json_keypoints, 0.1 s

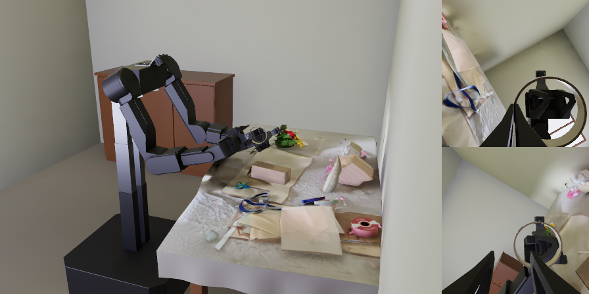R 533 -57 260, 36 91 21, 50 0 -87, 42. L 574 15 191, 38 -90 21, -49 0 87, 2. Camera 997 -1661 795, -33 88 -34, 94 35 0
{"right": {"points": [490.4, -166.5, 235.1, 518.2, -57.5, 287.1, 548.8, -57.2, 233.6]}, "left": {"points": [527.8, 122.8, 166.0, 568.1, 14.7, 201.0, 578.9, 14.8, 181.9]}}

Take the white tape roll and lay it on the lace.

{"right": {"points": [491.1, -161.2, 235.3, 518.9, -52.1, 287.1, 549.5, -51.8, 233.4]}, "left": {"points": [527.9, 122.4, 166.3, 568.5, 14.3, 200.3, 578.4, 14.3, 182.9]}}
